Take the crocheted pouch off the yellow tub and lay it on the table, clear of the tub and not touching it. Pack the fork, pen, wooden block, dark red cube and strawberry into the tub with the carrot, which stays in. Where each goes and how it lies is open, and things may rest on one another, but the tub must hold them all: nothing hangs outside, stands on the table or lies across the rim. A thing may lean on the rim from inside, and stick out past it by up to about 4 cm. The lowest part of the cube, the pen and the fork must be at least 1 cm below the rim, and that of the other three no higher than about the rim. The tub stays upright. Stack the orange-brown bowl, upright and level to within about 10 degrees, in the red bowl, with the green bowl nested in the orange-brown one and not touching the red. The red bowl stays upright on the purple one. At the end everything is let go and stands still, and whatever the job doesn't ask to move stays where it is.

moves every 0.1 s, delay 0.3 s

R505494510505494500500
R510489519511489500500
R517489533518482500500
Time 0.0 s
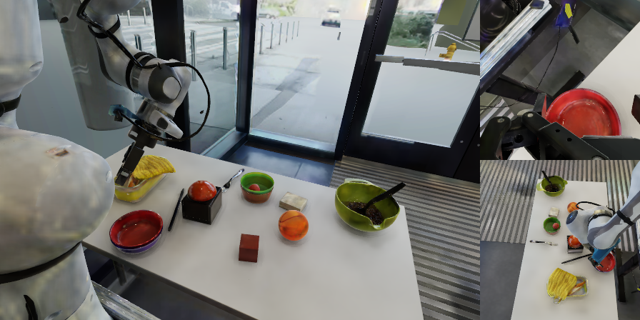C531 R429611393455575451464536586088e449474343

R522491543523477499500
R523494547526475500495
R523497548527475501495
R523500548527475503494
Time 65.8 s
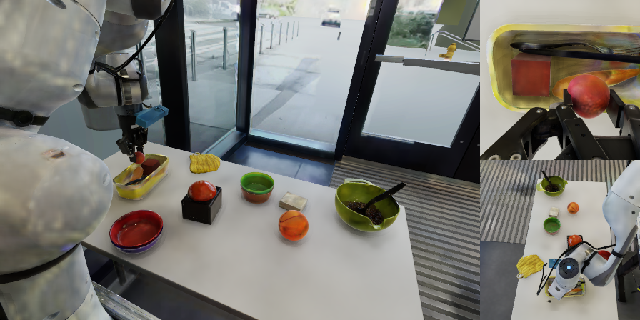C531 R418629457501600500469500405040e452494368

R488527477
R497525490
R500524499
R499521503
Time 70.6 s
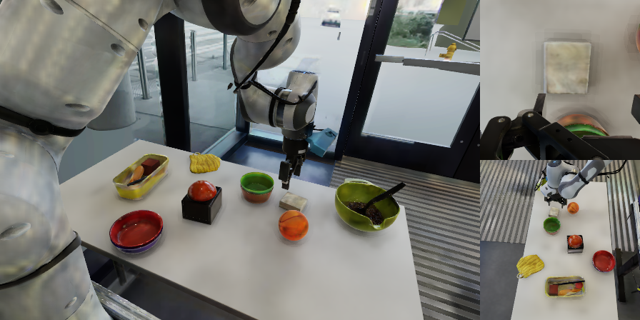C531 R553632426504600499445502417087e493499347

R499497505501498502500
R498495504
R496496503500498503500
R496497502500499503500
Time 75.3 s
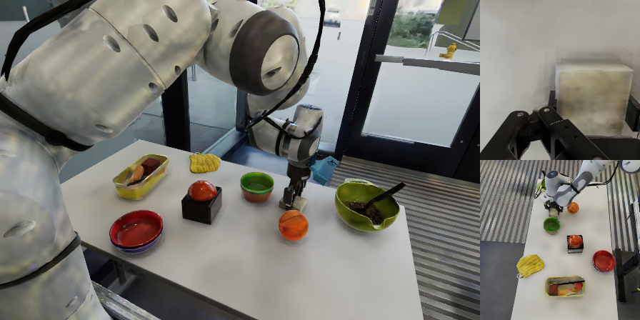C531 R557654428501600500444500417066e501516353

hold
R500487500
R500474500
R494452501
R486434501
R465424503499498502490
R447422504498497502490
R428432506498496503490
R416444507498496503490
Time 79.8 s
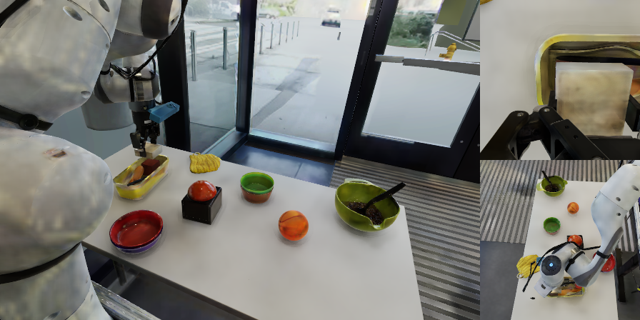C531 R425630470501600500469500405066e454502374

R502522496
R501527497
R500529499
R498523502
R497518504
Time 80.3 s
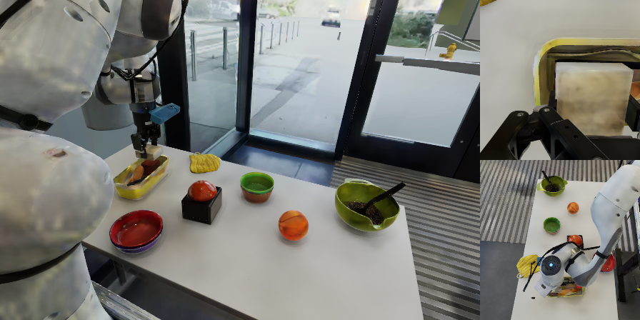C531 R426632469501600498469499405066e454503374

R497510506503501500490
R498505506503501500490
R498502506503501500514
R498501505503502501512
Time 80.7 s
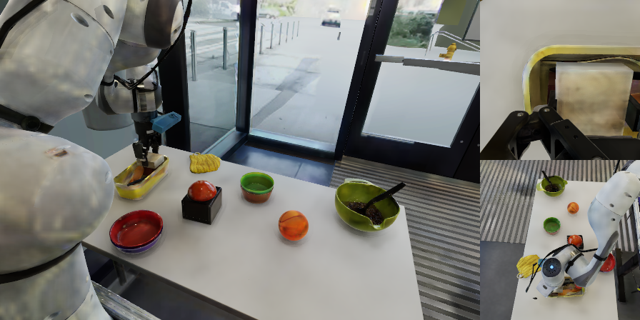C531 R426639468501600497470498405066e454506376

R498501505503502501512
R498501504503502501505
R498502502
R499502500
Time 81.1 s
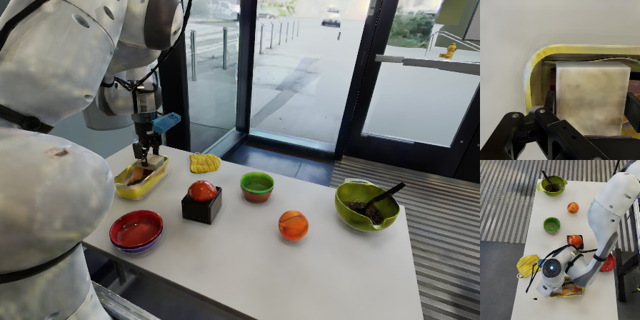C531 R426639469501600498470498405075e454506377

R499502498
R500501498
R500500498
R500500498
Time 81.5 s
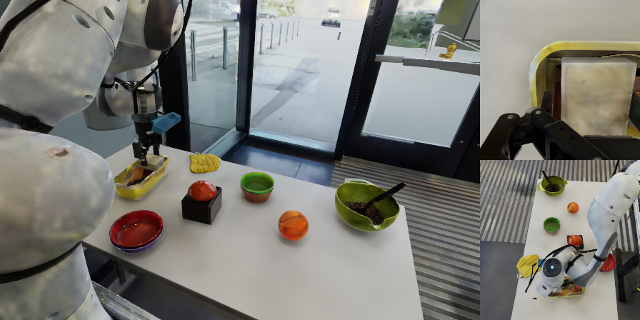C531 R426639470500600500469500405077e454507377

R501499498
R501484498
R501470499
R523459494498506500500
R544451487496512501500
R566456477494518502492
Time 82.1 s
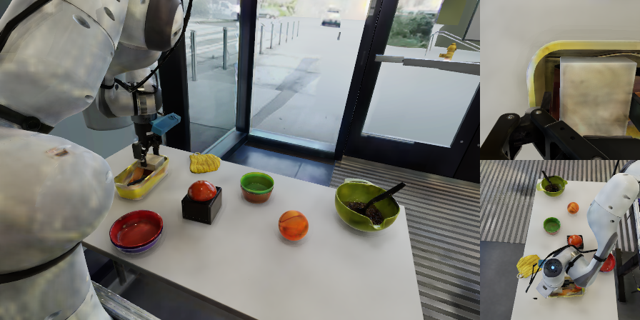C531 R426639470500600501469501405077e454506376

R578464471493521504492
R581474467493523505488
R578480466493523505495
R575484467493523506491
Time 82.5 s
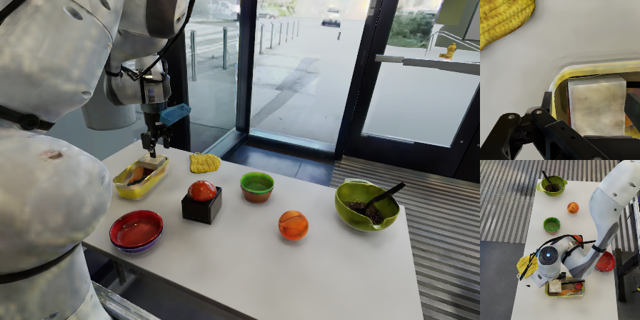C531 R439630470502600500458501409073e458501372

R573486469494523506495
R572487471494523507491
R572487473494524507495
R572488475495524508491
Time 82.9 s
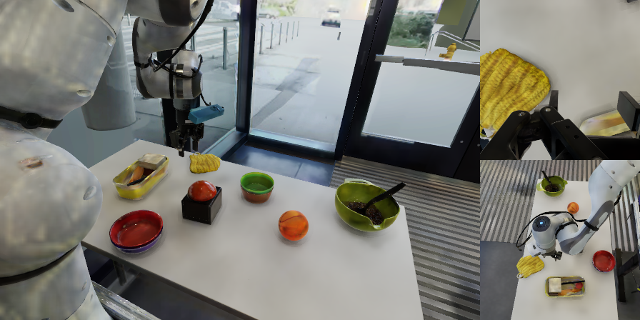C531 R467626463498600496437496422062e467496366

R572488478496524508495
R572490481497524508491
R571493483497524509495
R571497486497524510491
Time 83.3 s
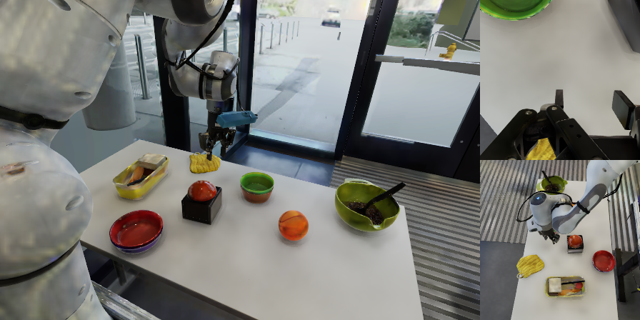C531 R492625455494600493420491441053e475496361

R571502490498524510495
R571508493499524511491
R570512494500524511495
R555516498500520510494
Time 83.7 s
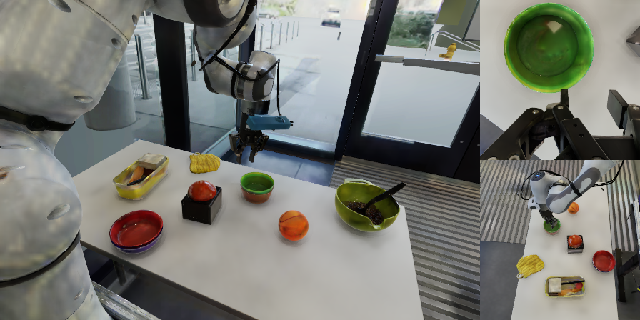C531 R518623447489599492408486462043e482498358

R541519502501516509500
R519513509501509508500
R503506513502505507500
R494498514502502506500
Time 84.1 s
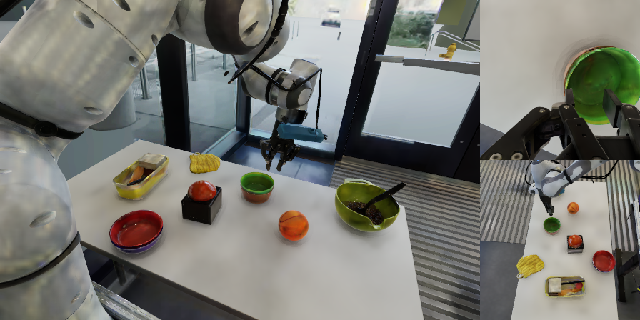C531 R541627441483598494403482484035e491506357

R491494512502501506500
R490492511501501505500
R490492510501501505500
R493494509501500504500
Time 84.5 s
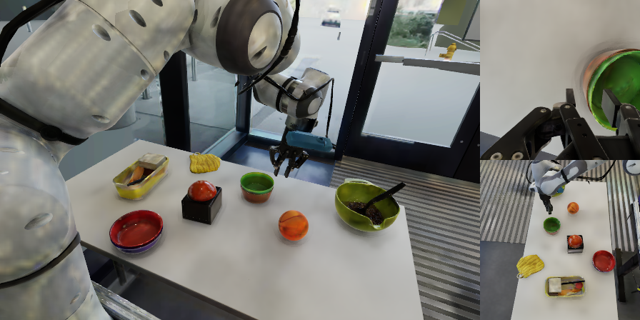C531 R546631441481598495403480489034e495512358

R496498506501500503500
R499501503
R501503500
R501503499
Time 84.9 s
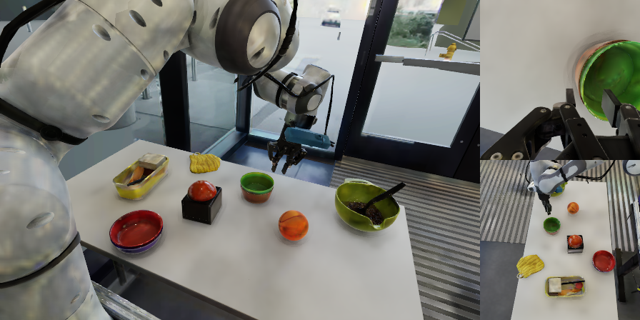C531 R543629443477597496403477490034e494512358

R501502499
hold
R501498499
R501498499
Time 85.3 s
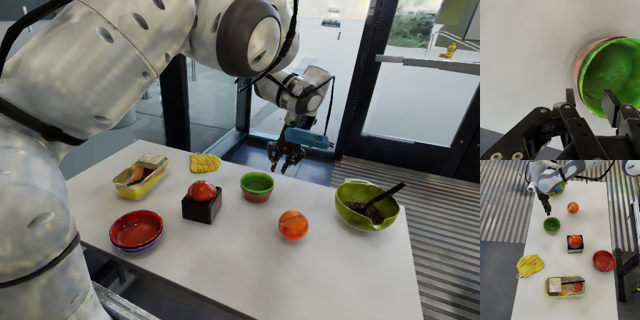C531 R543629444476597496403476491034e495513359

R501498498
R500499498
R500499498
hold
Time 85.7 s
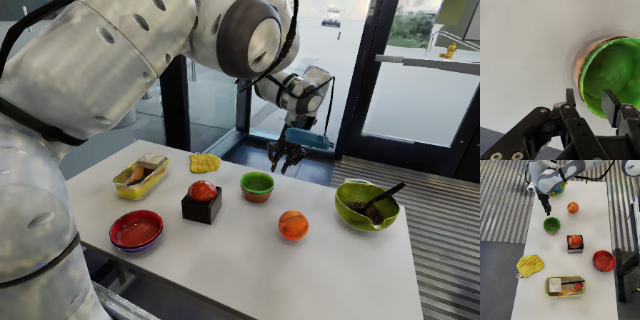C531 R543629444476597496404476490034e495513359

hold
R498499499
R498499499
R498499499
R498499499
R498499499
R494512499
R491525499
R488538499
R489548501
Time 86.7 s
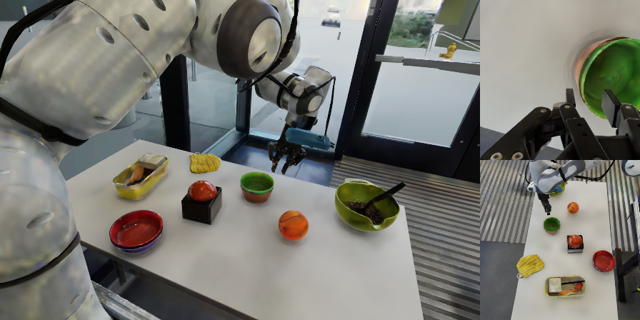C531 R544630443476597497404476490034e495513359

R492545503
R495538504
R499525505
R502513506
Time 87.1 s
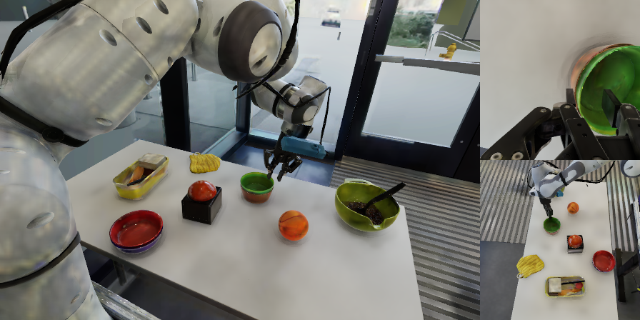C531 R540638442474597496404474490034e495515359

R504507506
R504504506
R504504506501500497466
R504504506501500497466
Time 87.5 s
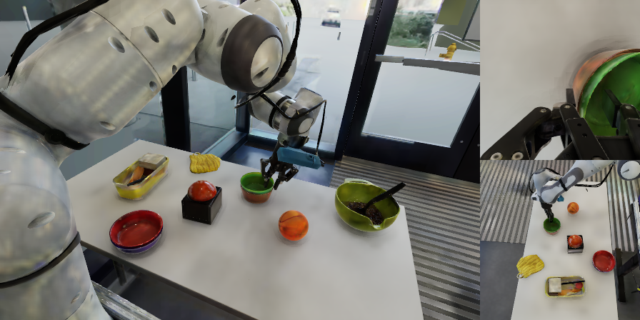C531 R538644441474596496404473490034e496518360

R503504505500500498468
R502505502500500498485
R503505501499500499495
R503504500499500499495
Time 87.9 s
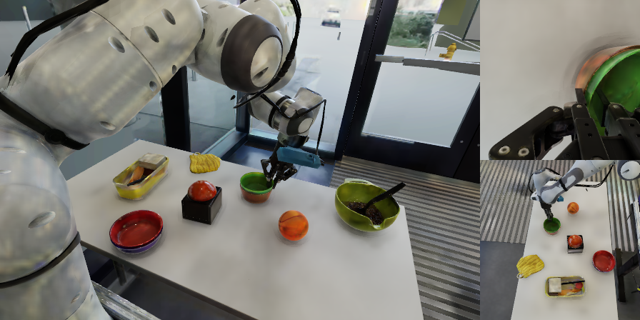C531 R538644443475597497404475490011e496518360

R503504500499500499495
R503504500
R503504500
R503504499
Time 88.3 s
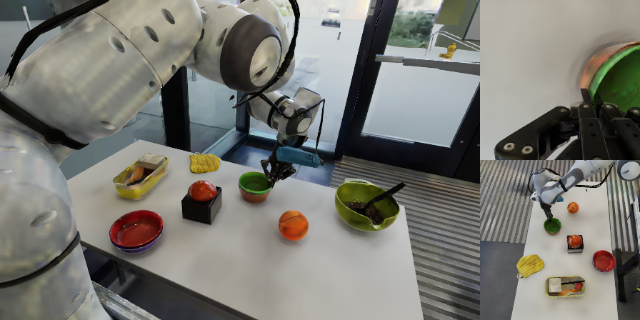C531 R538644443475597497404475490005e496518361

R503504499
R502491499
R502478499
R498456497
R494435494
R478417483
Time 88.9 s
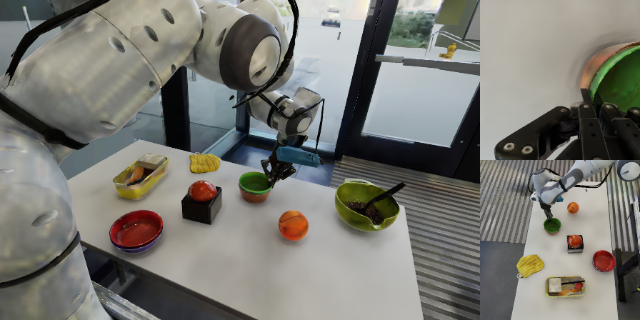C531 R538644443476597497404476489005e495518361

R462408472
R440414458498501502496
R426424447498501503495
R415442436498501503495
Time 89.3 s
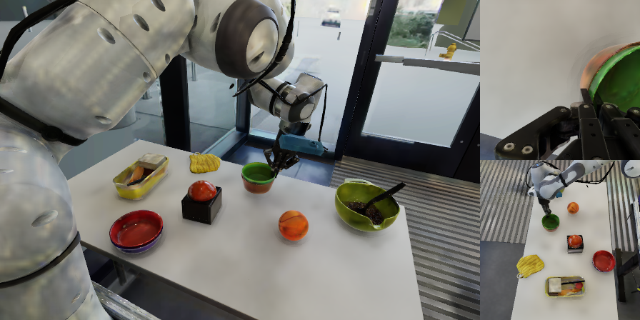C531 R540632445478598498403478489005e493511359

R412456431498501502496
R411470429
R411478429
R412486429
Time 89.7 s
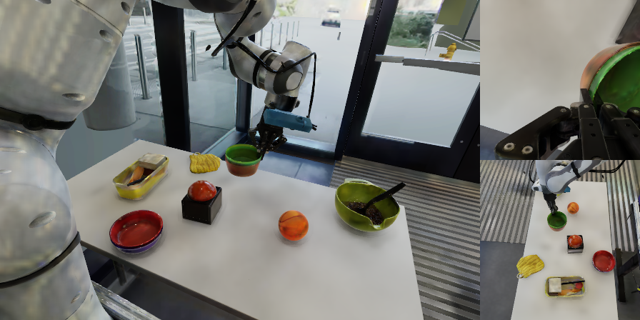C531 R523612437477597497403477488005e482491350

R414492429
R416498430
R418503430
R420509432
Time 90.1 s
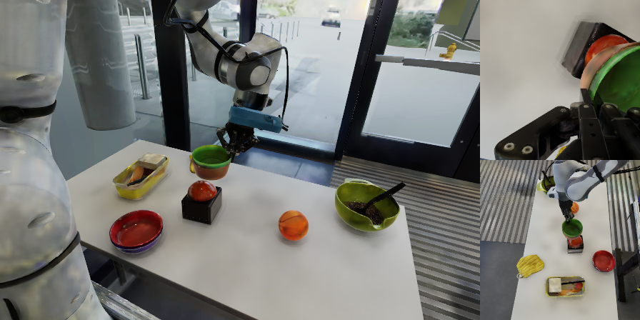C531 R499608422475597496404475488005e467477339

R422514433
R427522436
R432529438
R450533449
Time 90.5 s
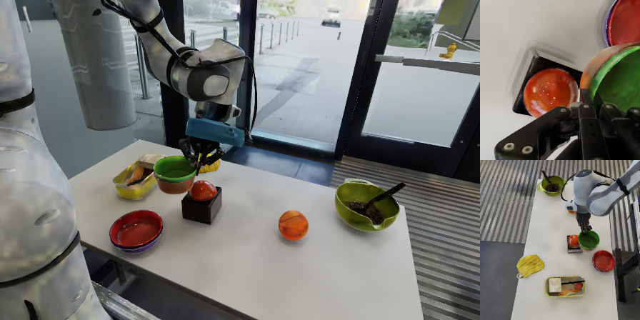C531 R475611407474596496404474490005e453470330

R467534459
R485522473
R494513483
R497506489
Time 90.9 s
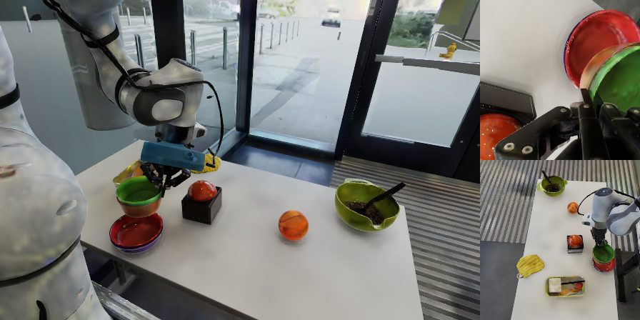C531 R455621394475597496404475490005e445468326

R498503491
R498502492
R498502492
R498502491
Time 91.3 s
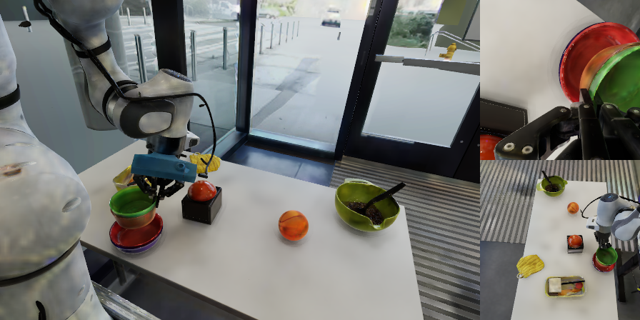C531 R453624390477597496403477490005e445468327

R499501492
R500500495
R501499497
R502498499
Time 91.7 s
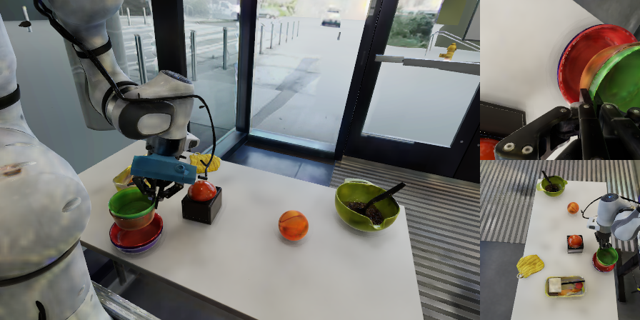C531 R452625389476597496404476490005e445468327

R502498500
R502498500
R501498500
R500498500
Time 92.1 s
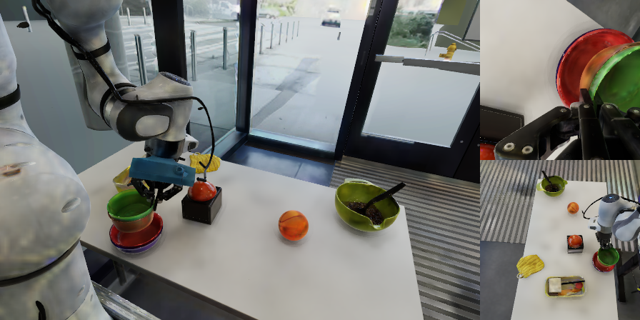C531 R452626388476597496404476489005e445468327

R500498500
R500498500
R500498500
R500498500
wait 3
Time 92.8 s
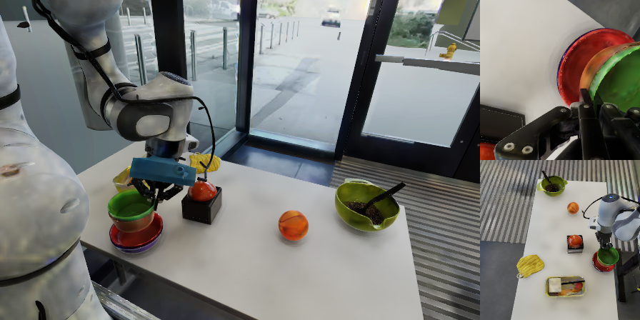C531 R452625388476597496403476489005e445468327

hold
hold
hold
hold
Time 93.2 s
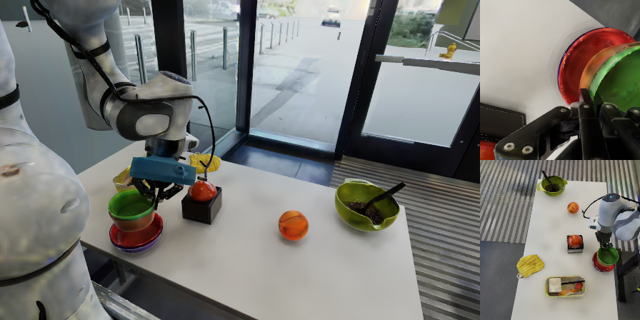C531 R453625388477597497403477489005e444468327

hold
R497511500
R495523500
R495532501
R495540502
R495541503
R495538504
R495531506500500503495
R496525509
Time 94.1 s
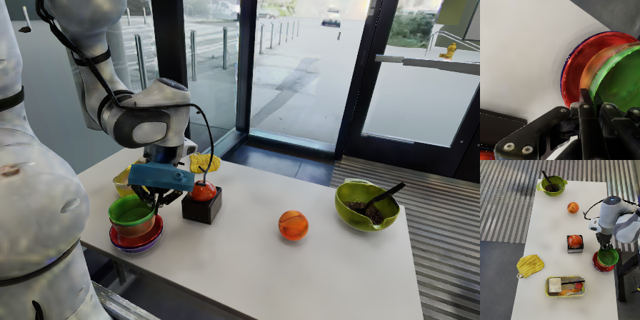C531 R453630387479598497403478490005e447469331

R497521509
R498519509
R498516508
R499514508
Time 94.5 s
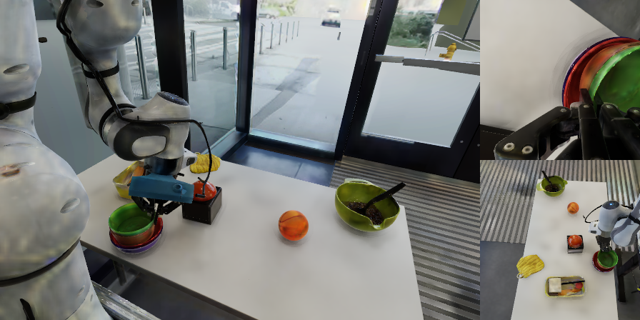C531 R452636386478597496403478490005e453472337

R499513507500500502514
R499512507500500502509
R499512507500500502509
R499512506
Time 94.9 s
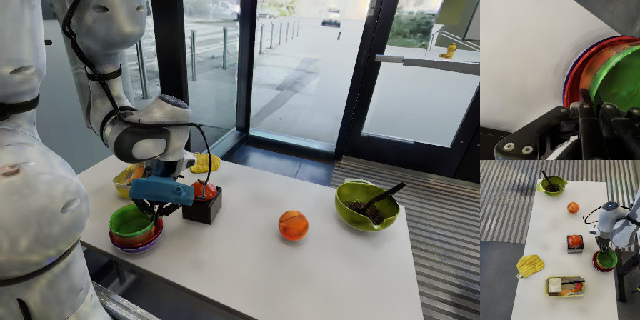C531 R452637386478597497403477490005e454473339

R499512504
R499511501
R498509499
R498505498
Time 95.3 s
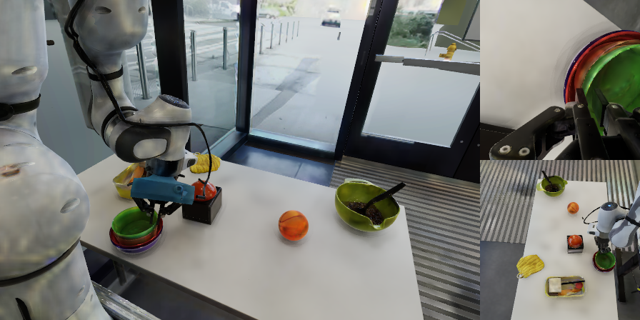C531 R452638388477597497403477489014e455474340

R499501499
R500498499
R501496499
R503482499
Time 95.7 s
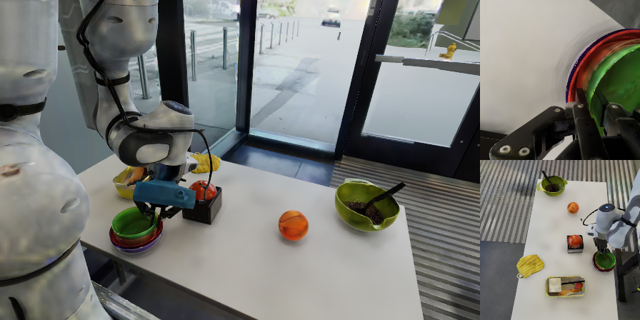C531 R451641388475597497404475490014e458476344

R504469499
R505457499500500499505
R506449498500500499505
R505450495500500498522
R504456491499501498517
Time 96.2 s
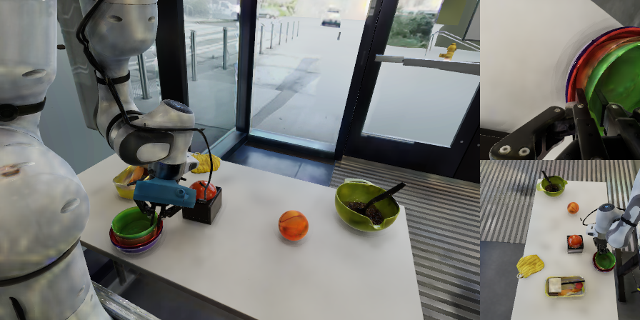C531 R451639389475597497404475490014e457475342

R502462487498501498533
R501467485498502498520
R501469486497502498533
R501469486497502498520
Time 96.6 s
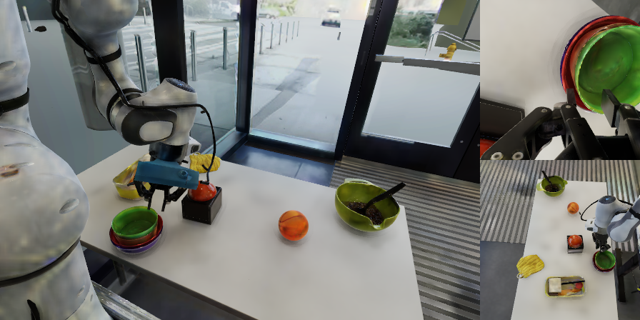C531 R453628392474597498404474488035e448470332

R501469487498502498533
R502468487498501498520
R502475486498501497516
R502482486497501497500
